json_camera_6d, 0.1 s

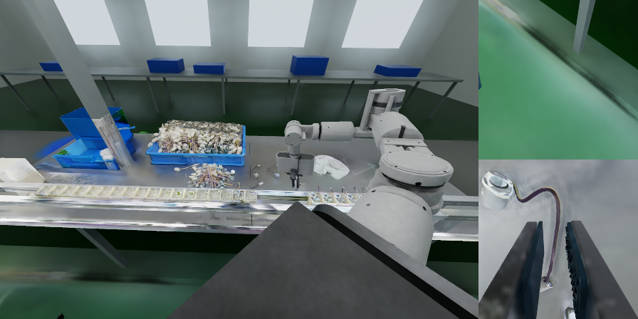R 286 128 823, 22 81 55, -87 -10 49, 13. L -654 566 531, -50 18 85, 75 -40 52, 94. Base. Head -40 38. Camera 668, 1 -79 -62
{"right": {"position": [0.286, 0.128, 0.823], "rotation": [-0.447, 0.583, -0.678, -0.868, -0.098, 0.487], "gripper": 0.013}, "left": {"position": [-0.654, 0.566, 0.531], "rotation": [-0.433, -0.899, -0.065, 0.753, -0.400, 0.522], "gripper": 0.094}, "base": [0.000, 0.000, 0.000], "head": [-0.698, 0.658]}

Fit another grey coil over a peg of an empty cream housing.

{"right": {"position": [0.285, 0.130, 0.825], "rotation": [-0.446, 0.584, -0.679, -0.869, -0.101, 0.484], "gripper": 0.012}, "left": {"position": [-0.654, 0.566, 0.532], "rotation": [-0.434, -0.899, -0.063, 0.753, -0.400, 0.522], "gripper": 0.094}, "base": [0.000, 0.000, 0.000], "head": [-0.697, 0.658]}
